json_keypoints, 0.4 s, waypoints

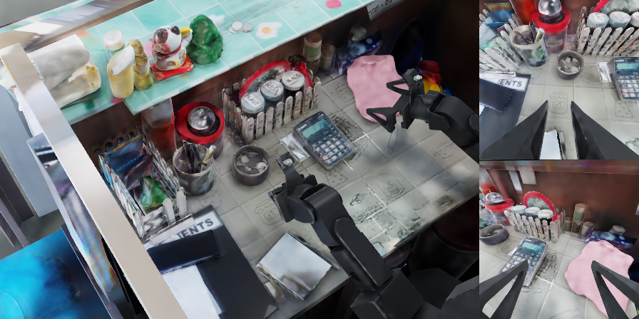R 448 -222 130, 94 1 -35, 1 -100 1, 99. L 505 138 116, 72 -22 -66, -32 -95 -3, 36. Camera 155 756 1267, 34 -46 -82, -81 -59 0
{"right": {"points": [335.3, -222.7, 172.1, 447.3, -162.4, 130.1, 448.3, -281.5, 130.8]}, "left": {"points": [418.4, 164.8, 195.6, 495.5, 111.7, 115.4, 513.5, 164.8, 117.1]}}

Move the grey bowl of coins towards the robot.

{"right": {"points": [335.3, -222.7, 172.1, 447.3, -162.1, 130.1, 448.3, -281.9, 130.8]}, "left": {"points": [531.9, 76.6, 185.6, 572.7, 16.7, 85.9, 603.4, 63.6, 86.0]}}
